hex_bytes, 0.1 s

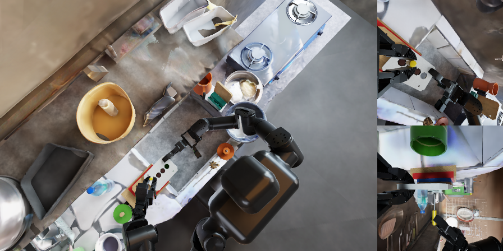R -139 1278 37, -77 1 -64, -1 -100 0, 12. L -195 1156 -70, 10 77 63, 99 0 -16, 16. Camera 1472, 0 98 19, 100 0 0

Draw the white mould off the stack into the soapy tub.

7F180A8067F67F47FFFFF89087A8877E880883DFFF
